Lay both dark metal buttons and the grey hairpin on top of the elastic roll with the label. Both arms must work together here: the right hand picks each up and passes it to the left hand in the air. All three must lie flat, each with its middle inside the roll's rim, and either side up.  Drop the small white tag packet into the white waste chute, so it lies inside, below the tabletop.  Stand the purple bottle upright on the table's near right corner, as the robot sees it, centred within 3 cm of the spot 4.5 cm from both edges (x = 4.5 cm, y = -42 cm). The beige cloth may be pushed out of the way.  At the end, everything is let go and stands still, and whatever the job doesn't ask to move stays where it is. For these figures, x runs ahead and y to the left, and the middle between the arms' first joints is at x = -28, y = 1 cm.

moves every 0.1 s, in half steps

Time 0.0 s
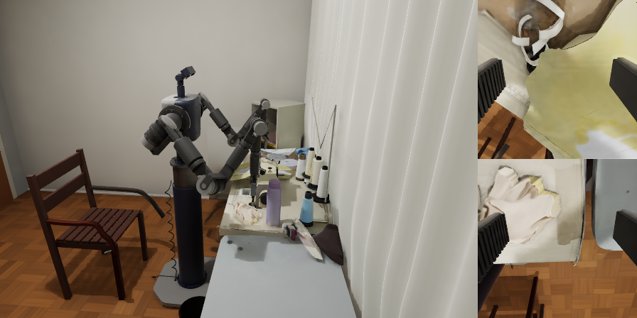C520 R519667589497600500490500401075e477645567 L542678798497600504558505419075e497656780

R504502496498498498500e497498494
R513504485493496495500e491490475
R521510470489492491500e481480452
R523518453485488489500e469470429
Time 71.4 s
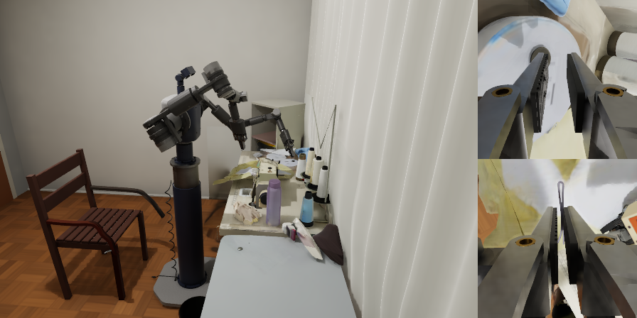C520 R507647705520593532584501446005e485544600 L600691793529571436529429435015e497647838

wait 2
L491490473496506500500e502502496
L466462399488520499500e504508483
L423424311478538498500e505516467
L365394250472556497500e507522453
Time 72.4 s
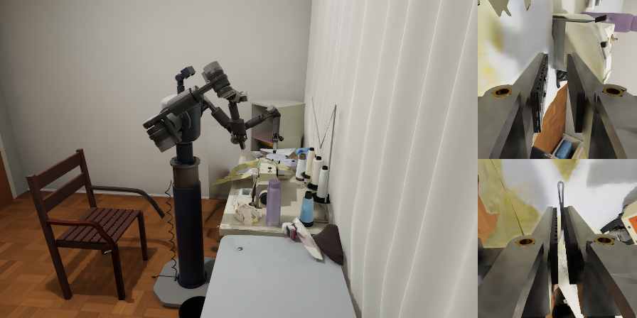C520 R507647705520593532584501446005e485544600 L551658728481547414494412453015e499653826

L335430400484546500500e504512463
L351444438486540499500e501512468
L320434450486548501500e501512466
L364452465490538499500e501508470
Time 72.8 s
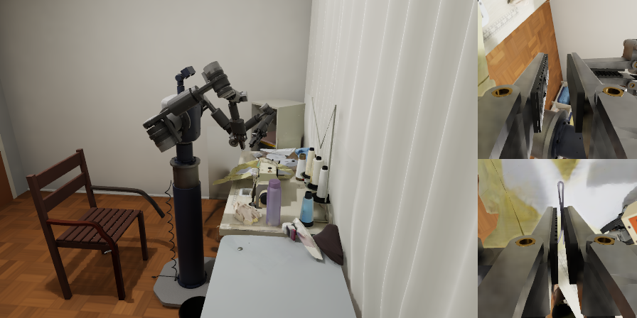C520 R507647705520593532584501446005e485544600 L516644714453538420481407467015e499655818

L446482487496514498500e501504488
L490496497
hold
hold
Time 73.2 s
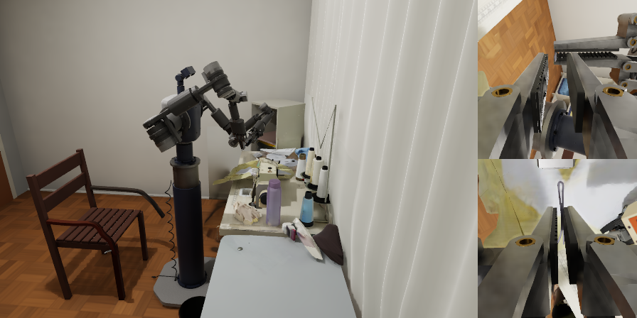C520 R507647705520593532584501446005e485544600 L512643713450537422479407469015e499655817

hold
L498502496500500500505
L495504494500500500505
L495504492
L495504492
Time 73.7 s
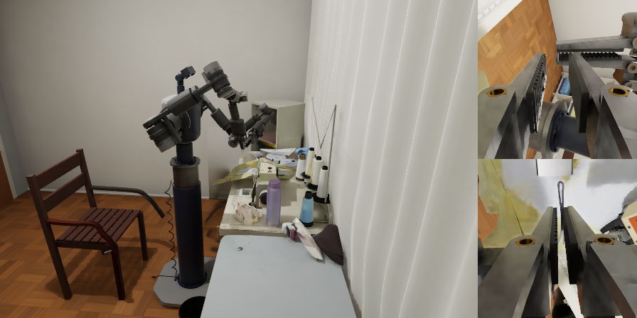C520 R507647705520593532584501446005e485544600 L511644712450538422479407469018e499656817

L495504494
L497502494
L497502494
L498502496
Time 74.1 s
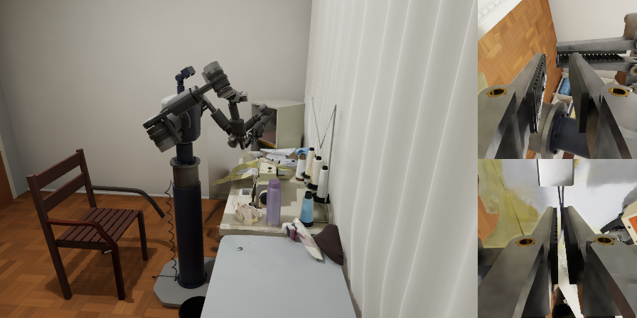C520 R507647705520593532584501446005e485544600 L510644711450538422479407469018e498656816

L498502496
L498502496e503494508
L496502496e503494510
L498504498
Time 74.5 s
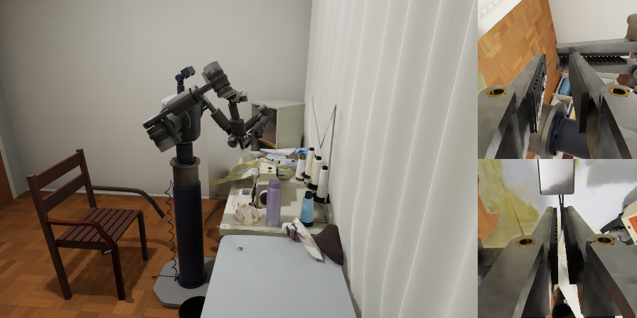C520 R507647705520593532584501446005e485544600 L510645710450538422480407468018e498656817

L498502496
L498502496
L498502496
L498502496
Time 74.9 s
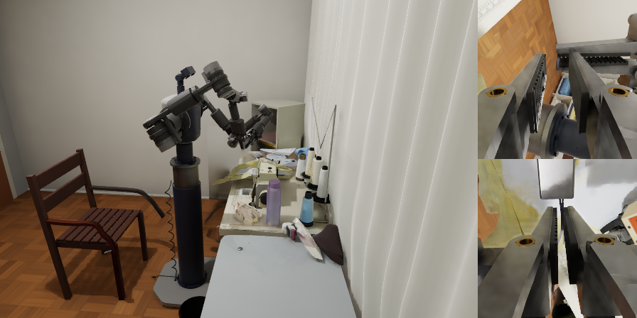C520 R507647705520593532584501446005e485544600 L510645710450538422479407468018e498656817

L498502496
L498502498
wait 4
L500500498
L500502496
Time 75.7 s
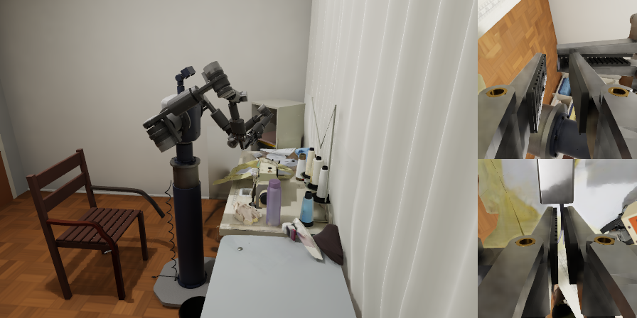C520 R507647705520593532584501446005e485544600 L509645709450538422479407468018e498657817

L497502494
hold
hold
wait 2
L500500500500500500495
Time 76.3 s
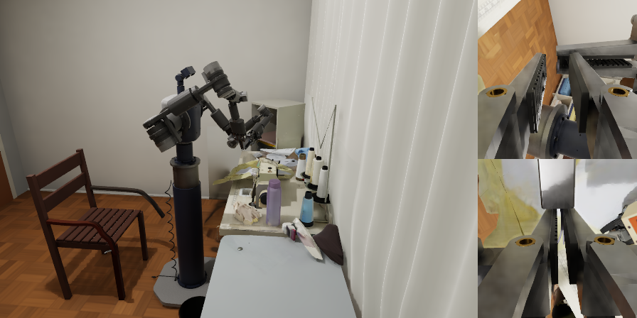C520 R507647705520593532584501446005e485544600 L509645709450538422479407469018e498657816

L502500500500500500495
L502500500500500500495
L500500500500500500494
L500500500500500500495
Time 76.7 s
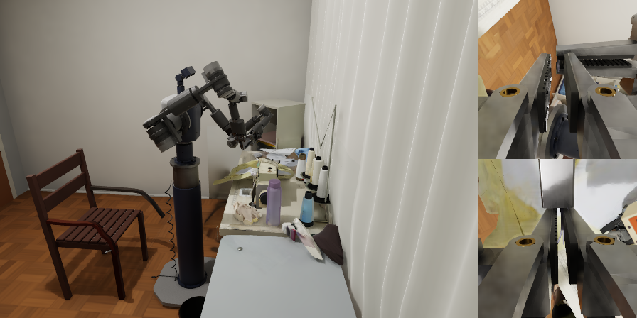C520 R507647705520593532584501446005e485544600 L509645708450538422479407469007e498657816

L500500500500500500495
L500500500500500500496
hold
hold
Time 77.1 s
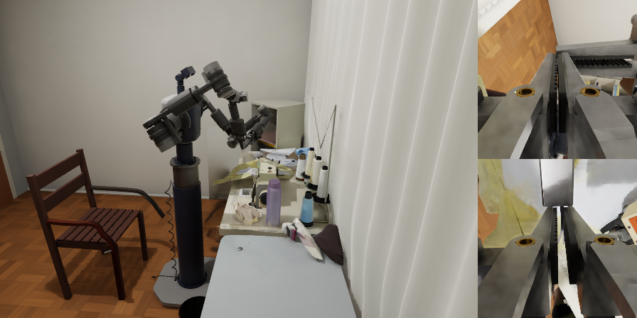C520 R507647705520593532584501446005e485544600 L509645708450538422479407469001e498657816

hold
hold
L500500500500500500506
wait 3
R500500498500500500527
R500500500500500500527
R500500500500500500520
